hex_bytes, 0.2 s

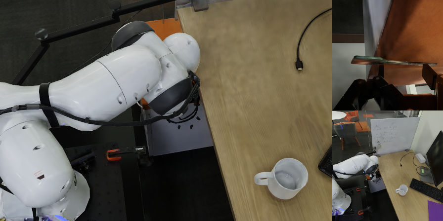R 126 1327 812, 67 65 35, -38 -10 92, 63. Camera 1121, 0 88 47, 100 0 0

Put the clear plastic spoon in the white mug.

87883078B7A886875D469
